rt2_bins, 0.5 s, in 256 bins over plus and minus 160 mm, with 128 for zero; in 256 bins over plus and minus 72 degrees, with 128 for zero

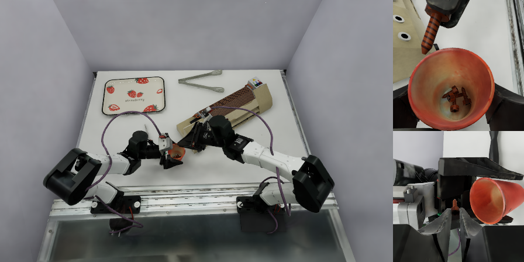R 201 32 190, 35 84 -41, 13 -47 -87, 11. L 196 43 87, 14 -96 -23, -99 -15 1, 65. Camera -189 -6 958, 50 -3 -86, -1 -100 3

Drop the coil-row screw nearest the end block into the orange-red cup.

0 127 124 117 123 128 127 255 128 128 128 128 128 128 138
